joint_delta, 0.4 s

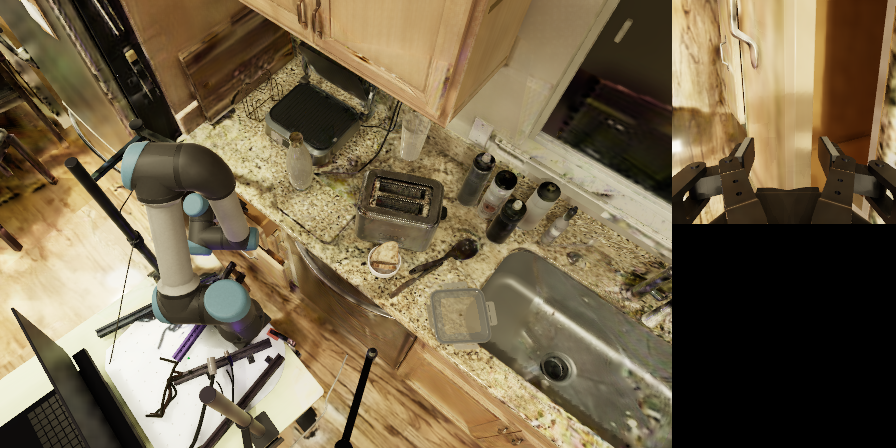R joints -141 -57 148 -201 -106 -54, 274 305 -68, 44 0 -90, 90 0 44, 56. Camera -110 -497 1435, 35 30 -89, 65 -76 0

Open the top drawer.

R490444525571545505492
